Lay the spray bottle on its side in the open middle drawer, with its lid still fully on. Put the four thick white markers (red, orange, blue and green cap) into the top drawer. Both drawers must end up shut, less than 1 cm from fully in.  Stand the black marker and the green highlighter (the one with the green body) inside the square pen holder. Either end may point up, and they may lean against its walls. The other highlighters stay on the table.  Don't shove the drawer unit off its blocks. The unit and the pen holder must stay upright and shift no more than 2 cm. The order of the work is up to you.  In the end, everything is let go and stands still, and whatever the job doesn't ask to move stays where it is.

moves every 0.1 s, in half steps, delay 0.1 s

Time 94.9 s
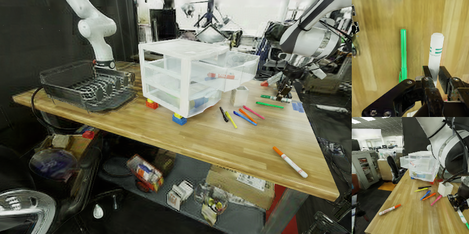C531 R632587443491599505462501407013e630457338

R456328462501464494490
R451332449499464494490
R451340440496462493490
R455346438496462493490
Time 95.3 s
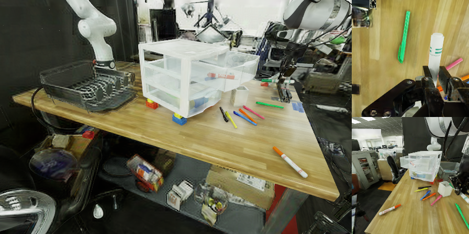C531 R625562441495600505478503403013e629446328

R453352438498460492490
R451354438499460494490
R445358438499460494490
R440362434497460495490
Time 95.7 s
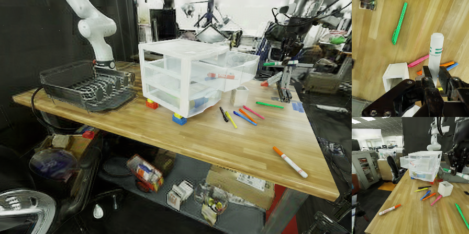C531 R619543436499600504492504400013e629438319

R429370432497462495490
R419376430497462496490
R406388429497466496490
R396396427498468498490
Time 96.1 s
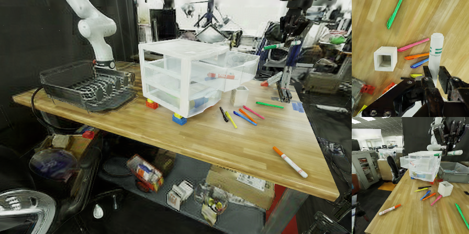C531 R607522426503600503510502400013e629431308

R399422432498476500490
R406442439498482500490
R413458444498488500490
R439474459498492500490
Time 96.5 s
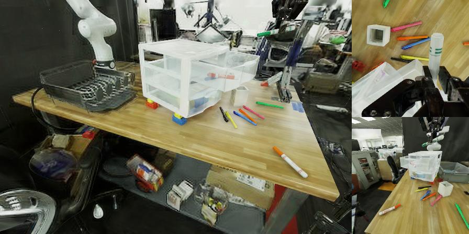C531 R592511417502600503519502402013e629428302

R437484460498494502490
R431488459
R419490453497496505490
R433490458
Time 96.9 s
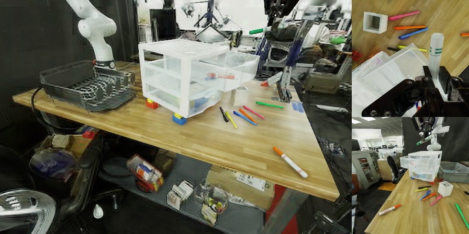C531 R584510413502600502521502402013e628427300

R428504465497498507490
R426518474496502509490
R416532478496504513490
R422554499495506515490
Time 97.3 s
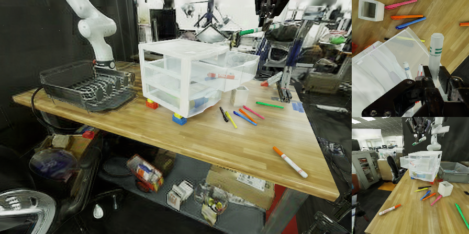C531 R574511408501600501520501402013e626428300

R433574521496506519490
R447586541496508519490
R461570538497506517490
R468568543499506516490
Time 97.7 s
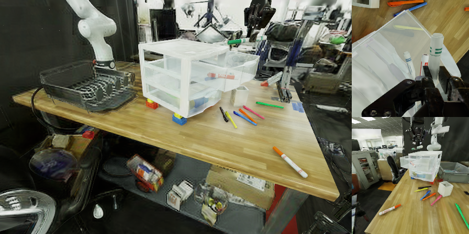C531 R567522410496600498516499401013e623430304

R469566549499506516490
R468570553500506518490
R472552544501504516490
R471552538500500512490
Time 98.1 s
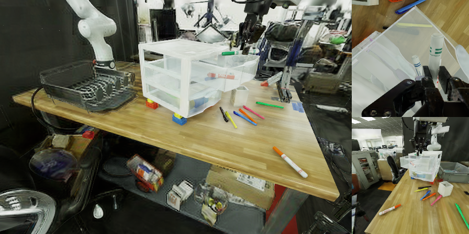C531 R566531414492600498511499401013e620433309

R470548533502496512490
R467544529502496512490
R468542525502494510490
R470536524502494510490
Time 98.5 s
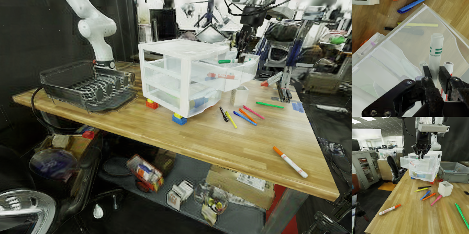C531 R564540417491600498509499400013e618437313

R472526522502494510490
R473520520502494510490
R477516517502494510490
R479516516502494510490
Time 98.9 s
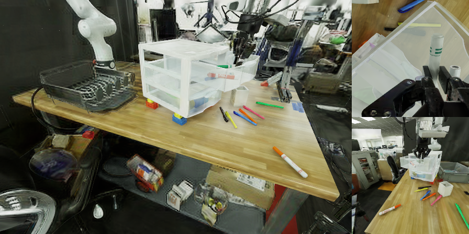C531 R564544418491600498509499400013e617438315

R479516516502494512490
R478514514502494512490
R480512514502494510490
R480510512502494510490
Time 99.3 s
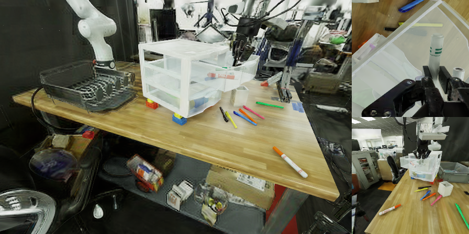C531 R563547419491600498509499400013e616439316

R480506512502494510490
R480504512502494510514
R482502512502494510514
R482500512502494510514
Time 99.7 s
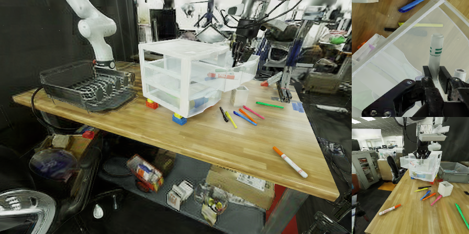C531 R563547419491600498509499400020e616439317

R482500512502494510507
R485500509502494508500
R489502508501496506500
R493502505
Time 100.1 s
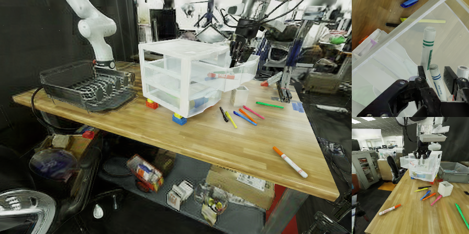C531 R561547420487599499511500401027e616440317

R496500503
hold
hold
hold
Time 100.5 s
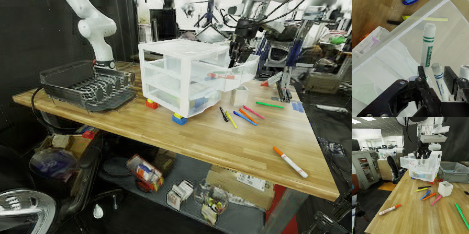C531 R561547420486599499512500401027e617440317

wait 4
R503454493500504500500
R504410489498506500500
R512370469496518499509
R524346446494528499509
R543360418493542497507
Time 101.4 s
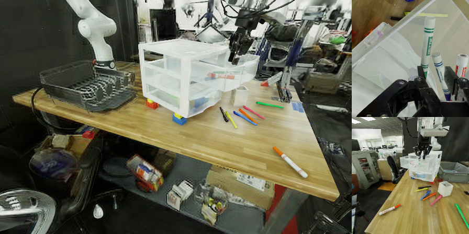C531 R560535420484599499507501400037e619437313

R559386398491550494500
R573442384490550492500
R578486379490548490500
R573514388490542490500
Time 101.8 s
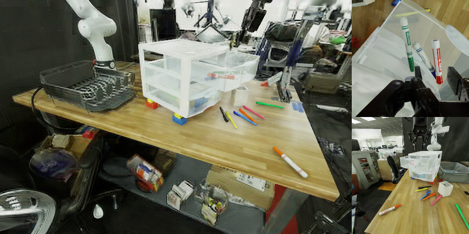C531 R564520412483598500488498401036e624430304

R571534394492540491500
R568542403496540491500
R569548405498540490500
R554534424498530492500
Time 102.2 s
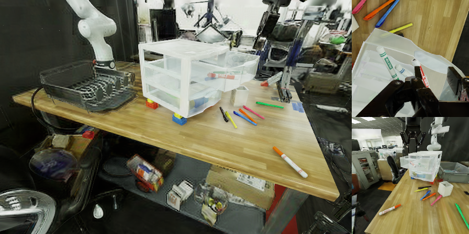C531 R573526398485599497467493406036e630425294

R552538424499530494500
R552544424499532494500
R557554419498536492500
R548544433500528492500
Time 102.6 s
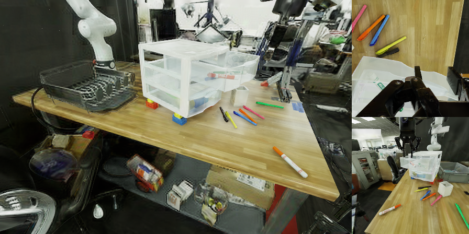C531 R578531391486599497456491410036e633423289

R546548434500528492500
R544552434500530492500
R547564429498534490500
R541550441500528492500
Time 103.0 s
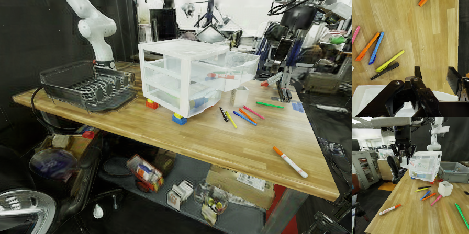C531 R583539384488599497445491417036e635423286

R539556441500528492500
R537560442500530492500
R540570437498534490500
R534554446498526490500
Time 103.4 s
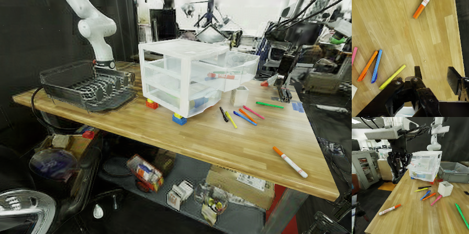C531 R587548378490599497434491426036e636422285

R531560449498526490500
R529568453500528490500
R531582451498532490500
R529568460498524490500
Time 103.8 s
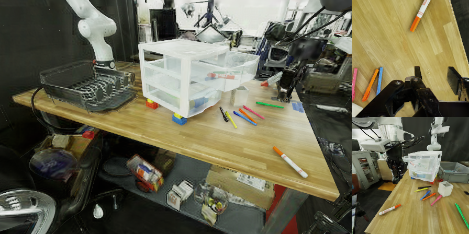C531 R591558372492600496423491437036e635423286

R529574460498524490500
R529578460498528488500
R530588455498532488500
R525570460498524490500
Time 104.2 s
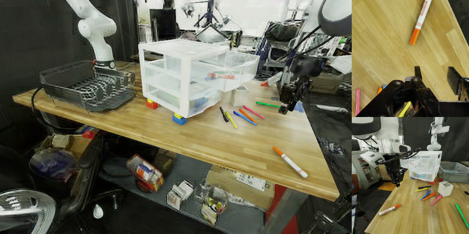C531 R594568367495600495415493447036e633424290

R525574460498524490500
R526576458498526490500
R528580456498528490500
R524568458498522490500
